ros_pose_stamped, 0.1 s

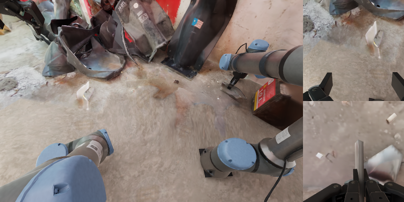R 446 -564 69, -2 -3 -100, 73 -68 0, 7. L 324 388 513, 25 27 -93, 10 -96 -25, 87. Camera -110 6 749, 56 -5 -83, -4 -100 3
right_pose: {position: {x: 0.4459, y: -0.5637, z: 0.0689}, orientation: {x: 0.917, y: 0.399, z: -0.017, w: 0.009}}
right_gripper: {position: 0.0069}
left_pose: {position: {x: 0.3242, y: 0.3876, z: 0.5130}, orientation: {x: -0.982, y: -0.031, z: -0.133, w: 0.134}}
left_gripper: {position: 0.0869}

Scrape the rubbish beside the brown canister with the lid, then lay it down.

right_pose: {position: {x: 0.4595, y: -0.5733, z: 0.0692}, orientation: {x: 0.930, y: 0.367, z: -0.017, w: 0.009}}
right_gripper: {position: 0.0001}
left_pose: {position: {x: 0.3242, y: 0.3876, z: 0.5130}, orientation: {x: -0.981, y: -0.031, z: -0.134, w: 0.134}}
left_gripper: {position: 0.0876}
